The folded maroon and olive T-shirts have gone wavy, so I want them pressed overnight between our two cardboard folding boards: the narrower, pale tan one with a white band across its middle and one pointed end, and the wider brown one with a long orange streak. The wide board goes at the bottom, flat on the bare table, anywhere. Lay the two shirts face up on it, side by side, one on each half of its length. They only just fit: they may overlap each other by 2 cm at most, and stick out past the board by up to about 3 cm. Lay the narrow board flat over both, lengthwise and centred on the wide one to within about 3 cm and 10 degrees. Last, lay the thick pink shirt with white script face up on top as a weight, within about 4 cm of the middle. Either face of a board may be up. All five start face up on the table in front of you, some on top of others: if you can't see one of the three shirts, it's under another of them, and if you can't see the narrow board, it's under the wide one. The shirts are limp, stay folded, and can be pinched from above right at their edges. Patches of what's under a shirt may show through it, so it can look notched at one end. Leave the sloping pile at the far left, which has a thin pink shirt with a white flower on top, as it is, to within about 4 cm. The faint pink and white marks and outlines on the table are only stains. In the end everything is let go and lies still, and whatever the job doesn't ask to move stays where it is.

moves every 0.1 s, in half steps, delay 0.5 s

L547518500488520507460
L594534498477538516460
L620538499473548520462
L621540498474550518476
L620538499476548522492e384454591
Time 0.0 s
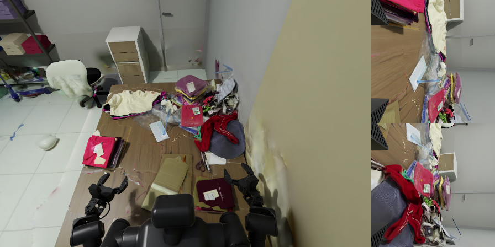C551 R563743369468524592595502532108e563763236 L395750360520529594598500479108e403763228

L618542499477546525500e390448614
L616542498480548528500
L614540499480548528500
L612542498482548529500
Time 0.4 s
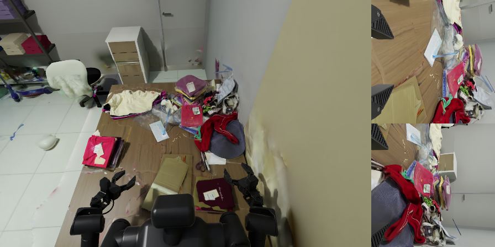C551 R563743369468524592595502532108e563763236 L412757360538546580589505455071e388758235

L606540500484550528500
L606544497485552526500e508442665
L606548497485554526500e535450665
L608552496486558529500e557454664
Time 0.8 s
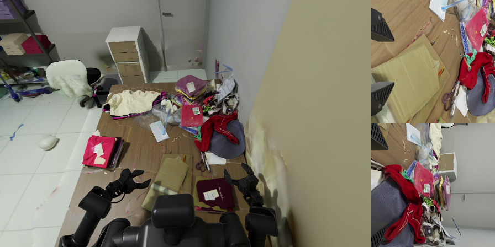C551 R563743369468524592595502532108e563763236 L437766359551566555568509427067e368748258

L612554493485562531500e578452661
L609554494489562532500e594446651
L601552497493558532500
L588548497497550530500
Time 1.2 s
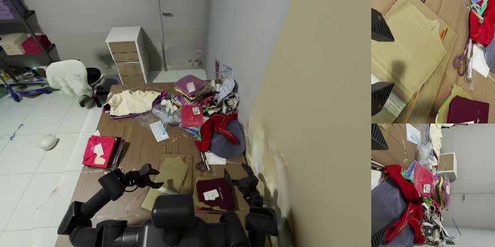C551 R563743369468524592595502532108e563763236 L457773358554579531540509409067e366739290

L580544498499546526500
L564536501499538520500
L547528504501528516500
L520516505502512510500
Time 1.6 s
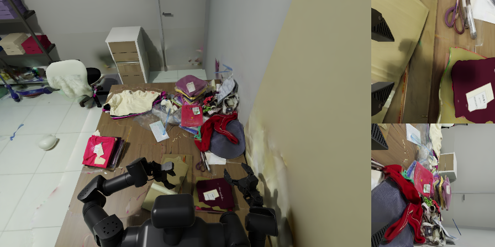C551 R563743369468524592595502532108e563763236 L476782357547588506504505400067e378732315

L506504501
hold
hold
hold
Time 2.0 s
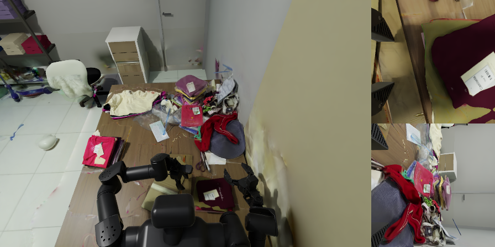C551 R563743369468524592595502532108e563763236 L494791356529595491468501405067e399723333

L499506502
L497510501
L496514500
L496510500
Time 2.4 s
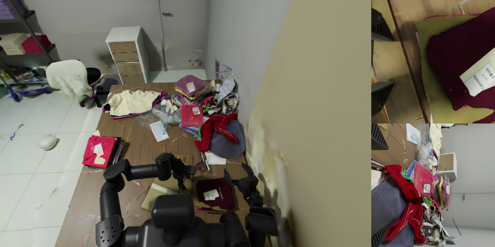C551 R563743369468524592595502532108e563763236 L496792356526596491465500406067e403722335

L496512500
L497512501
L496516500
L497510501
L497510501
L499512502
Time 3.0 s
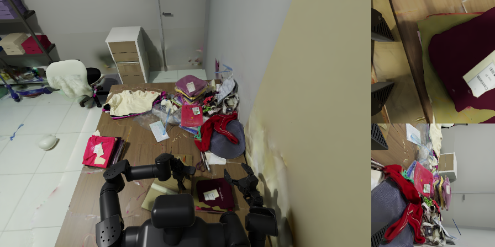C551 R563743369468524592595502532108e563763236 L495794356526596491465500406067e403722335

L498516499
L498516499
L500500500
hold
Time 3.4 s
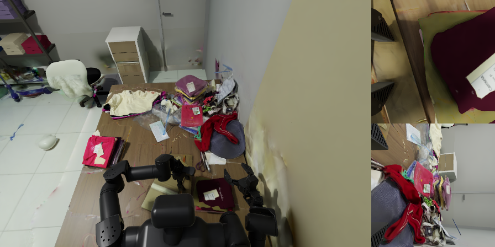C551 R563743369468524592595502532108e563763236 L495796356526596491465500406067e403723334

hold
hold
L498500499
L494498499
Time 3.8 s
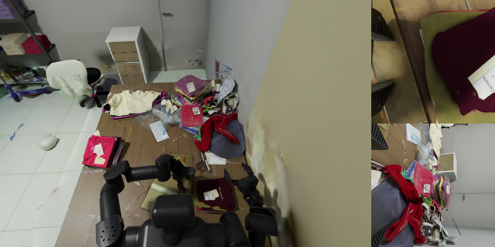C551 R563743369468524592595502532108e563763236 L495797357526596491465501406067e402724334

L482498500
L471498500
L459498498
L450500498
L442500501
L438500499
L436500500
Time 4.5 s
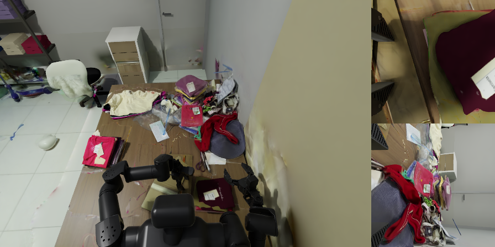C551 R563743369468524592595502532108e563763236 L492797357526596491465500406067e400723333

L438502499
L438502499
L438502499
L458502500
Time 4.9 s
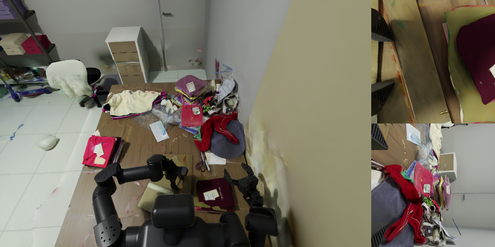C551 R563743369468524592595502532108e563763236 L482796357526596491465500406067e392722330

L465502499
L463504498e475506477
L461504499e474506475
L477504498
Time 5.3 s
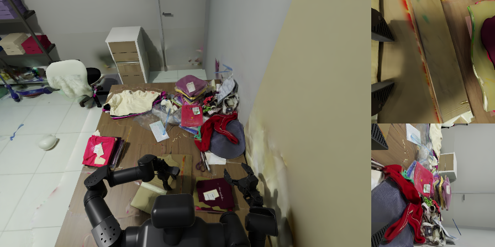C551 R563743369468524592595502532108e563763236 L470796357526596491465501406067e382720324

L479504497
L479504497
L479504497
L481504498
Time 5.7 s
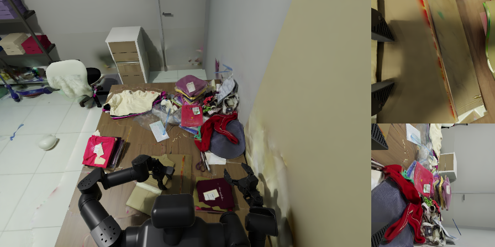C551 R563743369468524592595502532108e563763236 L463796358526596491465501406067e377719320

L481504498
L480504499
L480506499
L487506498
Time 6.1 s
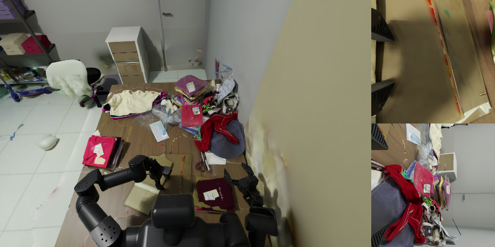C551 R563743369468524592595502532108e563763236 L459796357526596491465501406067e374719318

L491506500
L494506499
L494504499
L494504499
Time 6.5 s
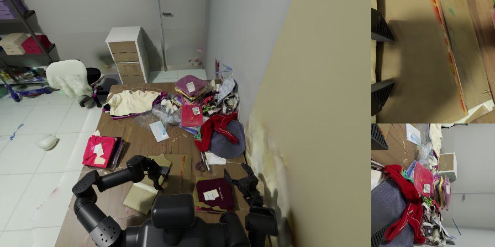C551 R563743369468524592595502532108e563763236 L457796357526596491464501407067e373719316

L494506499
L494506499
L494504499
L487502500
L480502499
L466502502
L455502501
L445502503
L443502504
L443504504
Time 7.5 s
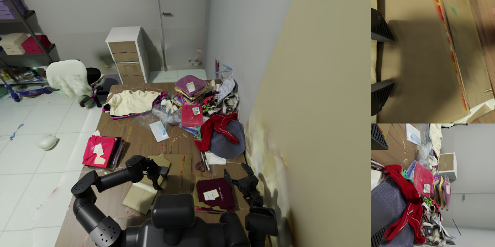C551 R563743369468524592595502532108e563763236 L455796357526596491464501407067e372719315

L445506505
L454510504
L459514503497496501500
L462510500497494501500
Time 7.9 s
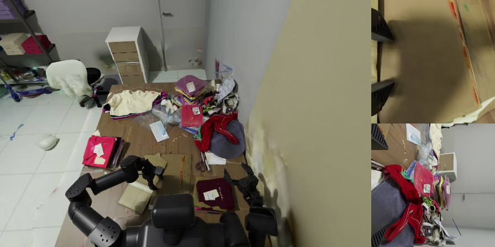C551 R563743369468524592595502532108e563763236 L447795357526596491464501407067e368717310

L462504500500494500500
L476502500
L481500502500496500500
L481500502
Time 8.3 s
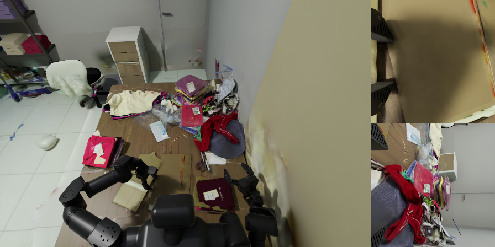C551 R563743369468524592595502532108e563763236 L437797358526596491465500406067e364716305

L479500501500494500500e493508486
L484500501e495508487
L487500500
L487498500500498500500
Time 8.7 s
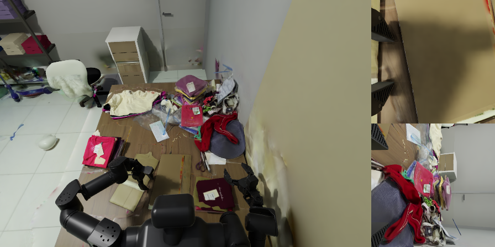C551 R563743369468524592595502532108e563763236 L431798358526596491468500405067e362716302

L484500501
L486500502500496500500
L493500501
hold
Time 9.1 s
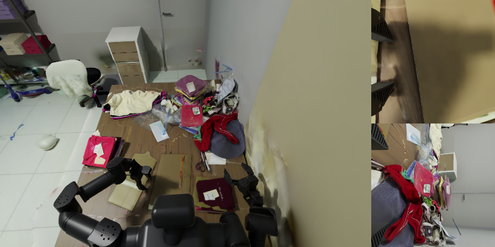C551 R563743369468524592595502532108e563763236 L428798359526596492471500404067e361716300

hold
hold
L503476499
L507452499
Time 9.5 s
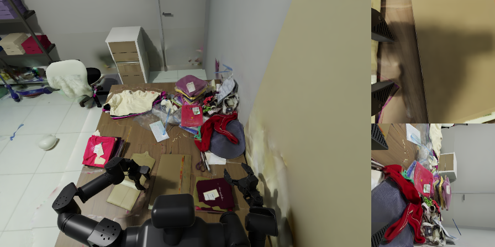C551 R563743369468524592595502532108e563763236 L426798359526596492472500404067e360716299

L529424490498486495469
L548410478496472489469
L563402470495464487476
L570398465493460486491
L573396464496458485500
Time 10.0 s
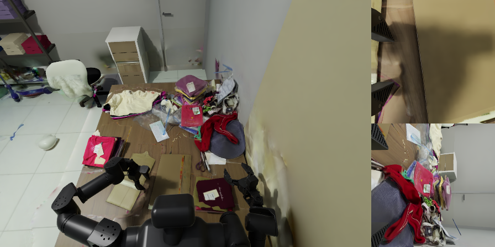C551 R563743369468524592595502532108e563763236 L426795358526596492473499404067e359715298

L571394467499456484500e506498512
L571402467501456485500e514514527
L572410470501458483500
L580438472496450489500
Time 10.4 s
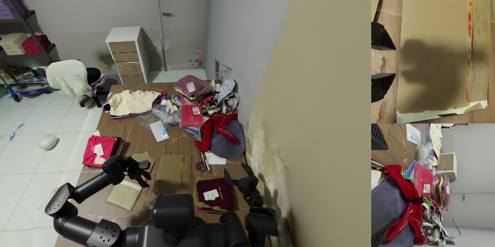C551 R563743369468524592595502532108e563763236 L436778353535593494496495400038e358711297

L591454472491442496500e524448547
L608486469484430506500e533442562
L619514473477416516500e551454580
L620544475467402522500e568478594
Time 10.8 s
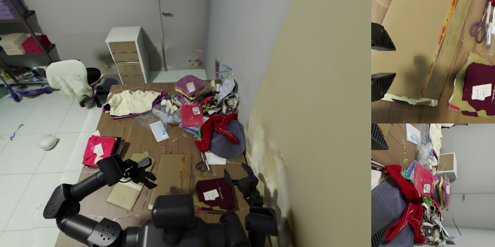C551 R563743369468524592595502532108e563763236 L450760346546589503526490404037e359710300

L614574475458394529500e588502608
L604602468451392534500e610526614
L593622458447398537500e631544616
L590622450449410529500e642556603
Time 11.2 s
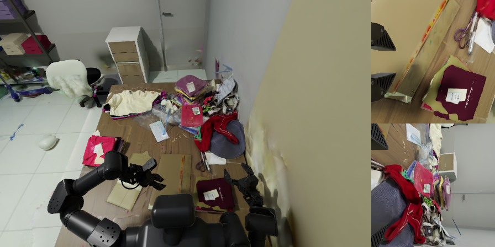C551 R563743369468524592595502532108e563763236 L464755343551585512542488410037e363709306

L597612449454420518500e649566587
L602598453460428510500e650566567
L602582462468436502500e646564547
L580558476479454499500e609542527
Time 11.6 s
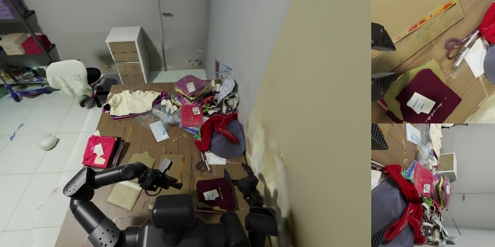C551 R563743369468524592595502532108e563763236 L485757344545587521572478434037e371709317

L553538486487472498500
L525518499496486500500
L510508498
hold
